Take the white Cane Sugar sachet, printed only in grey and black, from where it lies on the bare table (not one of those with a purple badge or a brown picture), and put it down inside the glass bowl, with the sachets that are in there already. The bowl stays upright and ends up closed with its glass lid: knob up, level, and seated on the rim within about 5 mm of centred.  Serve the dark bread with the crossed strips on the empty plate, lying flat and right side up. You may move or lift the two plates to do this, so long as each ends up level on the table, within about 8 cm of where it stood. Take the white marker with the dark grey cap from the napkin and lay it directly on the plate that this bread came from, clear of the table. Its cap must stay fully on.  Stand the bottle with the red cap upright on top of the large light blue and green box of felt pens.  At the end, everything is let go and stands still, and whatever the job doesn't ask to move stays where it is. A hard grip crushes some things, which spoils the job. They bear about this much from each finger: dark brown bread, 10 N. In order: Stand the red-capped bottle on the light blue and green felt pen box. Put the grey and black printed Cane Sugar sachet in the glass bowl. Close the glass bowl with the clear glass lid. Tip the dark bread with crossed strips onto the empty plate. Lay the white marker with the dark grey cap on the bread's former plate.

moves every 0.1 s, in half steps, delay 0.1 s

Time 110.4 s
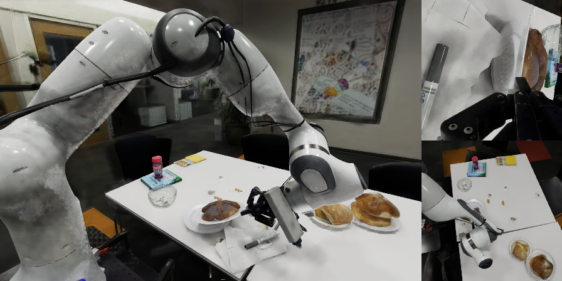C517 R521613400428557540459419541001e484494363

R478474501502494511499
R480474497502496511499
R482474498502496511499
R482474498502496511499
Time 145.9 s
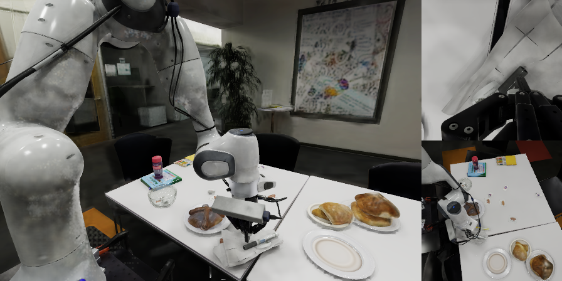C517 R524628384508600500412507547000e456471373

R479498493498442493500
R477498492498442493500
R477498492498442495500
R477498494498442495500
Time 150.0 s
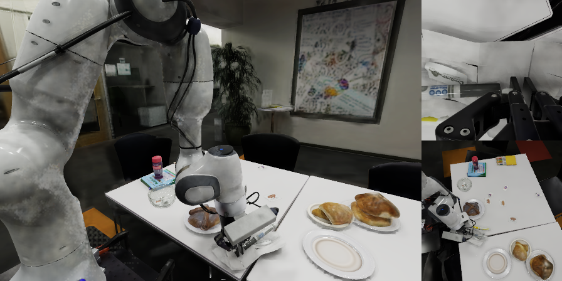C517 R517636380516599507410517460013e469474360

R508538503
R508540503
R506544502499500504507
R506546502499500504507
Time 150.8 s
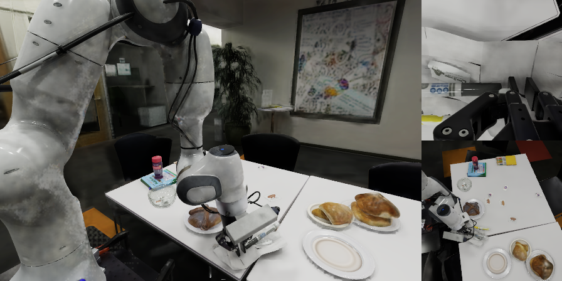C517 R519636381516598507410518460017e469475360

R506552502
R503552499498500506500
R503552499498500506500
R503552499498500506500
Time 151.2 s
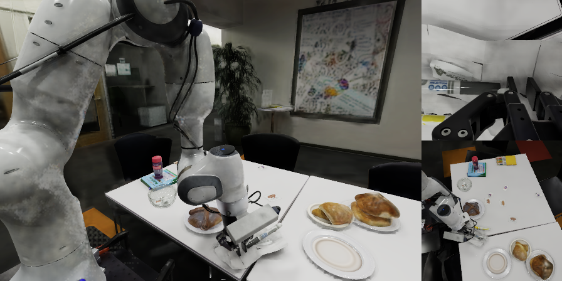C517 R519636382517598507410518460020e469475360

R503552499498500506500
R503552499498500506500
R503552499498500506500
R503552499498500506500
R500536500498500506500
R500520500498500506500
R498504499498500506500
R496488499498500506500
R494472498498500506500
R492458497498500506500
R500442500498500506500
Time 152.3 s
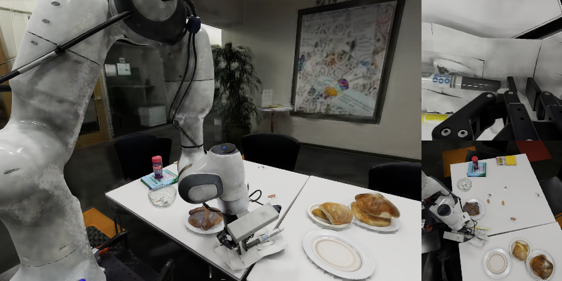C517 R520634382516598507410518460020e468473360

R507432504498500506500
R529436514496492507530
R549442523496484507530
R558454528496482507527
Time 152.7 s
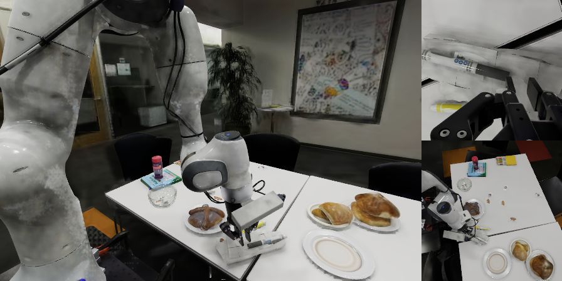C517 R523626383516599507411517459028e461468359

R572474531495476509517
R582492532494468511507
R577504528492466510500
R578514526492466510500
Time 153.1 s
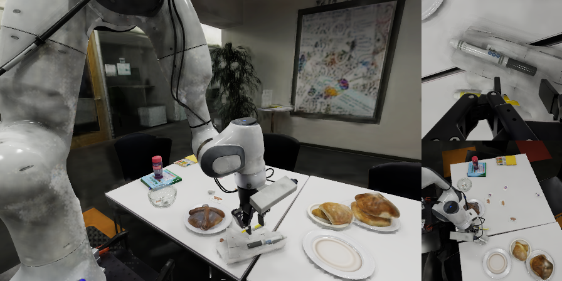C517 R532619388513599507415515449050e459467358

R573522523492468510500
R567526521492470510500
R559526518495474509500
R548524514495478509500
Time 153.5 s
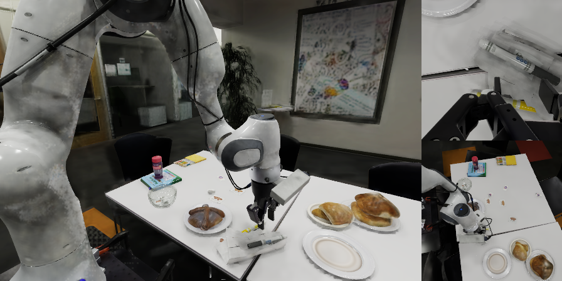C517 R541618391510599506423512437050e463470359

R540524514497480509500
R533522513497482508500
R529520514497484508500
R525520513497484508500
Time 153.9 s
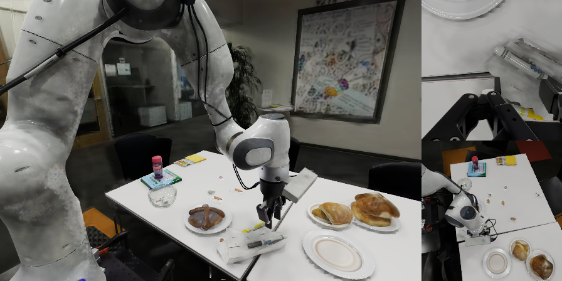C517 R547619393509599506427510432050e466472360

R523518512497486508500
R523518512497486508500
R520518511497488508500
R514520509497490508500
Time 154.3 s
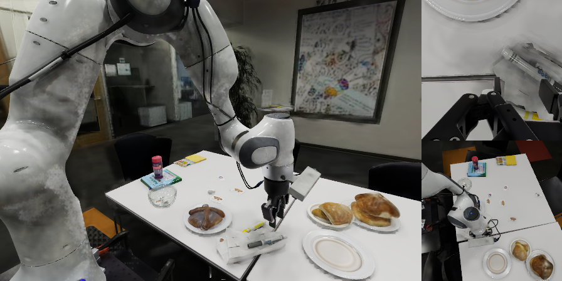C517 R550619394508600505430509429050e468474361

R508520507497492508500
R504520506500492506500
R502518505500492506500
R502518505500492506500
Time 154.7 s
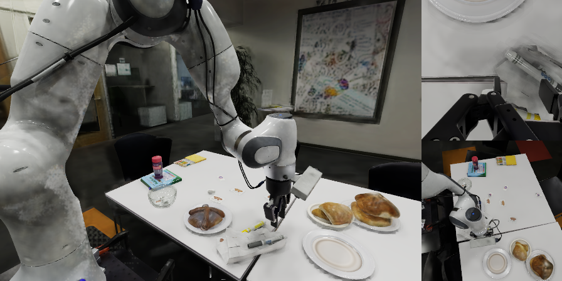C517 R551619394507600505431508428050e469475361

R502516505498496506500
R502512505
R502506505
hold
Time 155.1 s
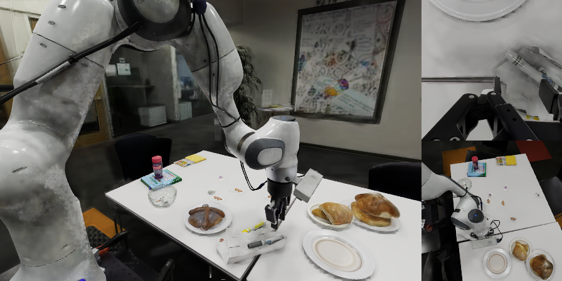C517 R551622394504600504433506426050e470476361

hold
R497496501
R496496501
R496498501
R496498499
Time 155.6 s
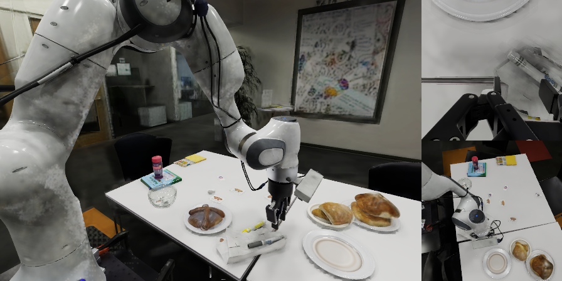C517 R551622395504600504433506426050e471477362

R496498499
R497498497
R497498497
R497498497
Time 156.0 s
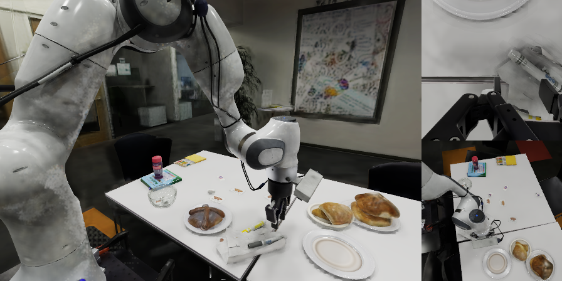C517 R551622395504600504433506426050e471477362

R497498497
R497498497
R496498499
R496496499
R498496499
R498496499
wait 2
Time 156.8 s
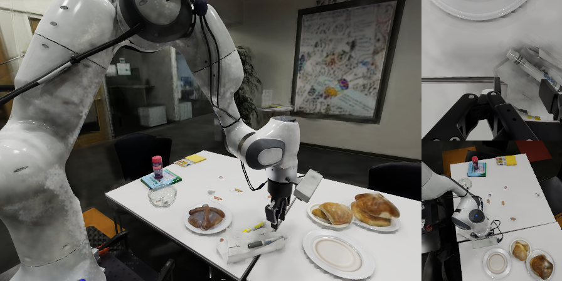C517 R551622395504600504433506426050e470477362

hold
hold
hold
hold
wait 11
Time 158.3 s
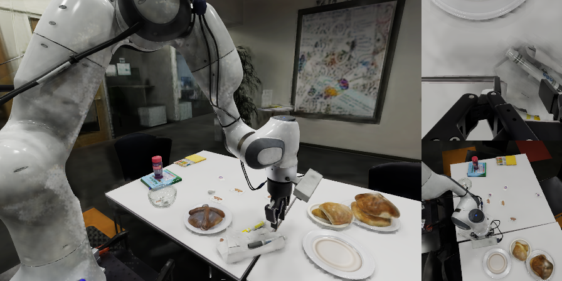C517 R551621395504600504433506426050e470476362

hold
hold
hold
hold
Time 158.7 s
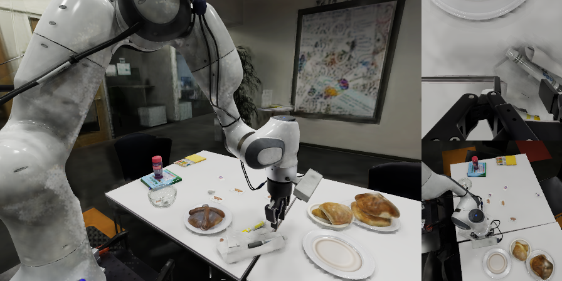C517 R551621395504600504433506426050e470476362

hold
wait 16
R502506501501514498500
R504512501501528498500
R504518501500542500500
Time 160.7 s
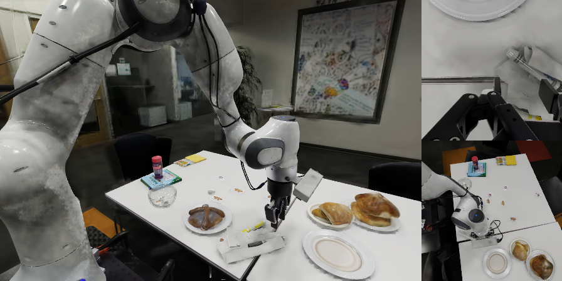C517 R551621395505600504430506429050e470476362

R504522501500548500500
R505524504500552500500
R507524504500552500500
R509524505500554500500
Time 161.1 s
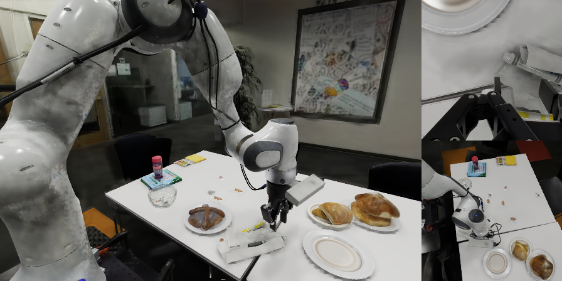C517 R551624395506600503415506447050e470478364

R513522505500554500500
R515522505500554500500
R515522505500554500500
R515524507500554500500
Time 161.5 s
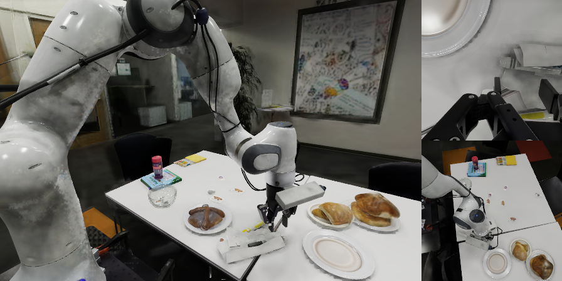C517 R551626395506600502404506473050e471479368

R515524507500554500500
R515526507500554500500
R515528505498554499500
R515534505498542499500
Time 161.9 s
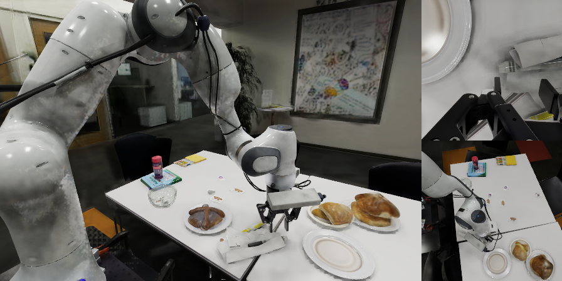C517 R552629395506600500400506500050e471482371

R513542505498532499500
R511542504501518498500
R509540503501510498500
R509534503
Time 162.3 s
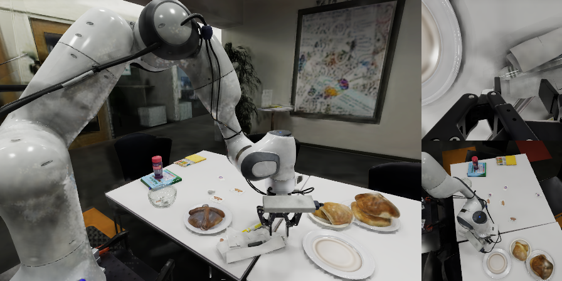C517 R553634395506600499402506516050e472485374

R507530504
R506528506
R506530508
R504536508
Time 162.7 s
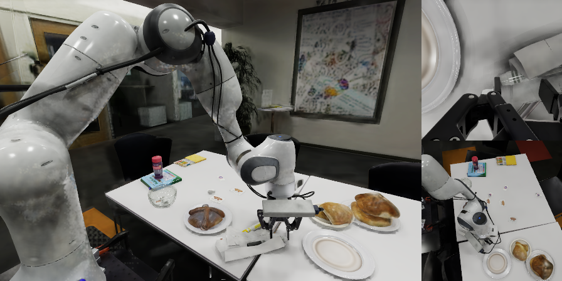C517 R553636395507600498402507518050e473487375

R504540508
R504542508
R504542506
R504542506
R502542507
R500544506
R497544508500500500493
R497544508500500500493
R496546507499500502491
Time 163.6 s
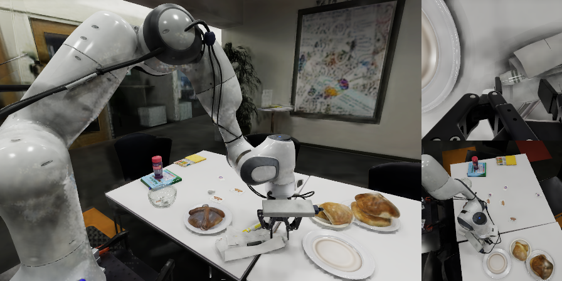C517 R553636395507600499402507518046e473487375

R492548504
R490548503499500502494
R487550502
R487550502
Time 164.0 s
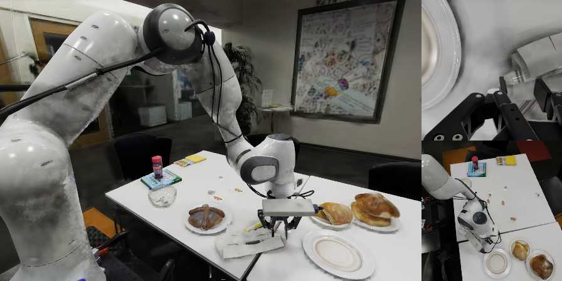C517 R553636396507600499402508517038e473487375

R487550500
R487550500
R487550500
R487550500
R487550500
R487550500
R487550500
R485552501
R485554501
R483556501499500502494
R480558502499500502494
R478560501499500504492
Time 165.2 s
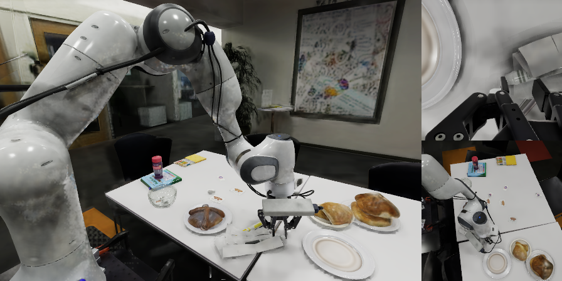C517 R554636396508600499402508517033e473487375

R475562498
R473562497499500504494
R470562496
R470562496498500506500
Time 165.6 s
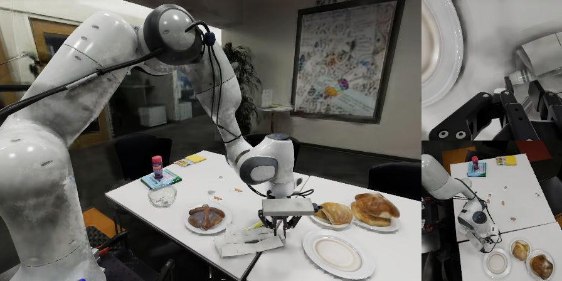C517 R554636397509600500402509517025e473487375

R466562495497500508500
R466562495497500508500
R466562495497500508500
R466562495497500508500
R466562495497500508500
R466562495497500508500
R466562495497500508500
R482540496497500508500
R500518500497500508500
R497510501497500508507
R497504501497500508507
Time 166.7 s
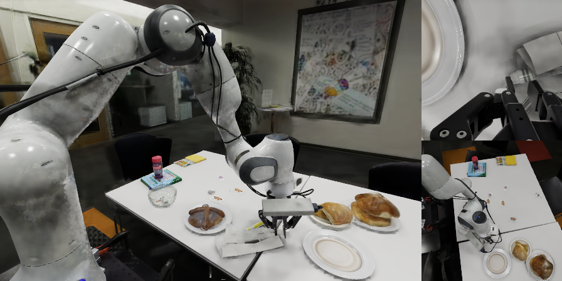C517 R555636397510600500402510517025e473487375

R496484499497500508505
R494464498497500508500
R492446497499508508469
R488432498501516511469
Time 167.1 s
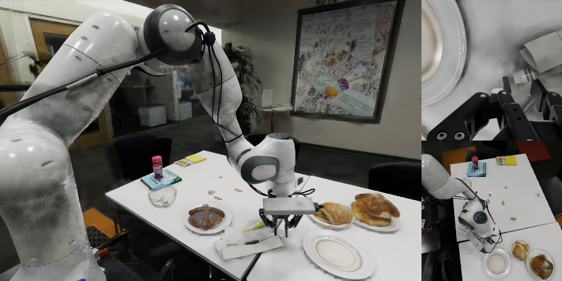C517 R555635397509600500402509519031e473487375

R480438497504528514469
R472450495507538517479
R467468493509546518489
R465480492511548518500
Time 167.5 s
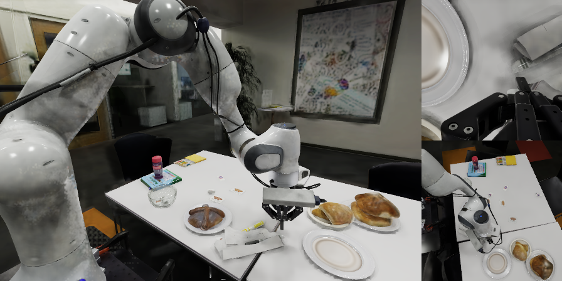C517 R555627397505600501406505533000e470483373

R463486492511550518500
R465486492511550518500
R465484492513550519500
R465482492513550519500
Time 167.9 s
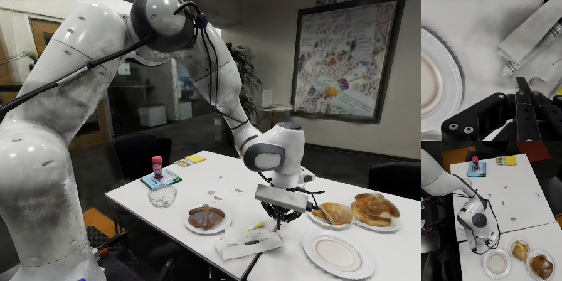C517 R552627396500600505417497556000e470482372

R465482492513552519500
R466480495513552519500
R465480497514550520500
R465480499515550518500
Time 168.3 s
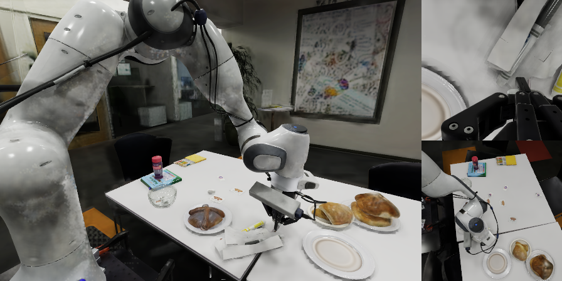C517 R550626395496599511436489576000e470480371

R465480499515548518500
R464480500513546517500
R469480504510530514500
R475482506509516511500
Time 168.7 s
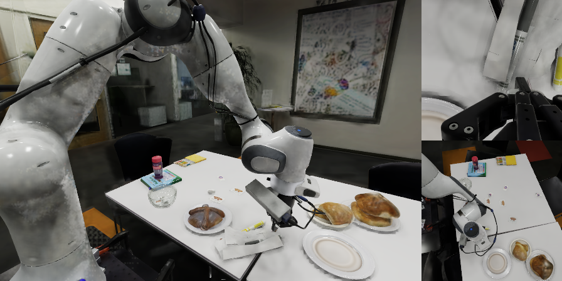C517 R547626393494598517457482588000e470479369

R478484509508508509500
R480486508506504506500
R480486508506502506500
R482486509506500506500
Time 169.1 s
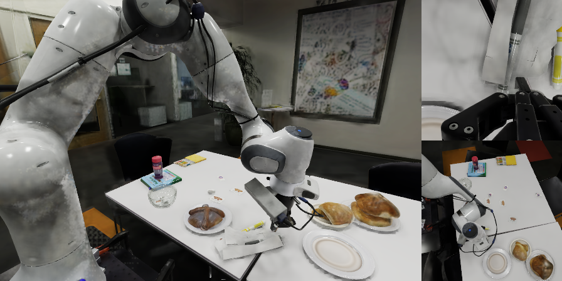C517 R547625393493598518462480590000e469478368

R485486506505500504500
R490488503
R494494500
hold
